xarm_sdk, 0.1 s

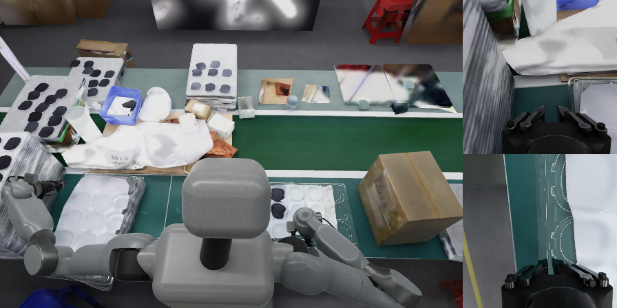R 205 -395 19, -1 -25 -97, 100 0 -1, 11. L 446 774 123, 63 -2 -78, -7 -100 -4, 21. Camera -187 -49 1340, 55 1 -83, 2 -100 0
right.set_servo_cartesian([204.7, -395.4, 19.4, -179.7, 14.6, 90.0])
right.set_gripper_position(101)
left.set_servo_cartesian([445.8, 773.8, 123.2, -177.1, -38.9, -6.1])
left.set_gripper_position(201)

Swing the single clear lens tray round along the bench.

right.set_servo_cartesian([204.6, -395.3, 19.2, -179.6, 14.6, 89.9])
right.set_gripper_position(283)
left.set_servo_cartesian([443.9, 772.9, 90.2, -177.5, -38.8, -5.7])
left.set_gripper_position(192)
